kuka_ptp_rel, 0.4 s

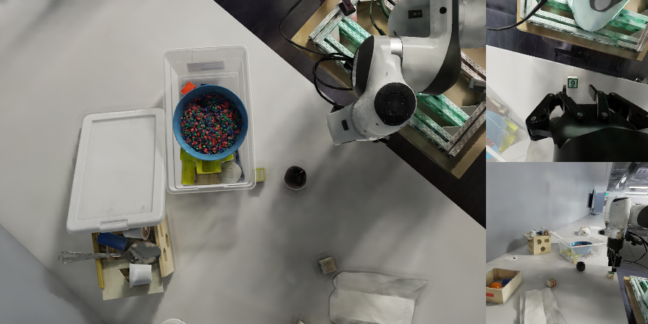R joints 44 -63 -52 -172 -50 109 24, 249 -2 67, -6 -3 -100, -25 97 -2, 58. Camera 592 -45 1204, -10 -8 -99, -67 74 0

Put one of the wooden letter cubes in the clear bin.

PTP_REL {A1 8.54, A2 6.59, A3 -5.70, A4 6.15, A5 3.39, A6 -2.92, A7 -0.95}
GRIP(57.9)
